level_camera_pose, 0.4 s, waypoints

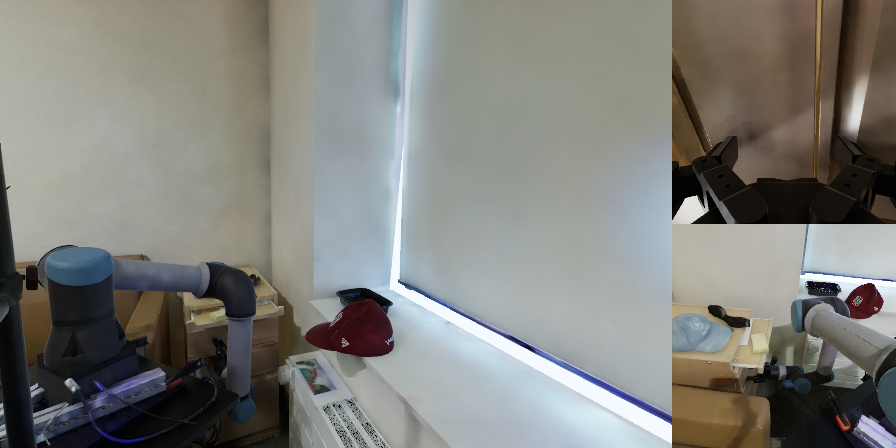R -509 724 1344, -67 -22 71, -16 97 16, 85. Camera 530, 0 13 99, 100 -2 0
R373681586433478571484597516085

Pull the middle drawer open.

R375680583434478571485598516085
